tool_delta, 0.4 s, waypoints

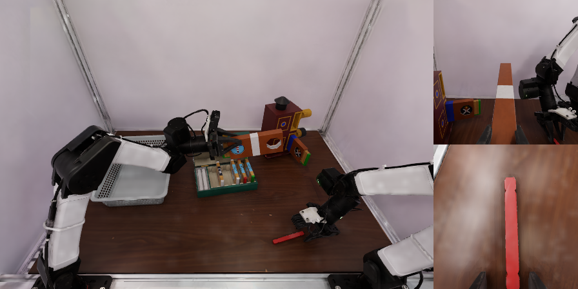R 280 641 331, -54 83 -15, -27 0 96, 37. L 64 403 513, 99 -14 -1, -1 -2 -100, 21. Camera 659, 0 63 77, 100 0 0

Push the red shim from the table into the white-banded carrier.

R500503506499502500499 L500500500500500500479
